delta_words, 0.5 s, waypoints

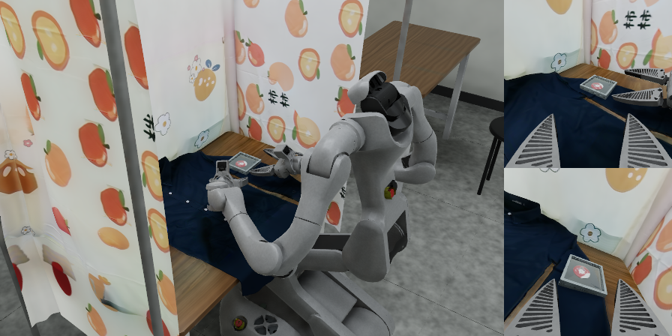R 30 1179 1766, -69 35 63, 50 -38 77, 102. L -84 1156 1607, 7 46 88, 100 -7 -4, 119. Camera 1236, 0 56 83, 100 0 0

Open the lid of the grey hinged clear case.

R right 4 up 10 near 7 tipaway 14 ccw 2 tipright 6 close 13 L left 8 down 7 away 64 tipnear 2 cw 14 tipleft 3
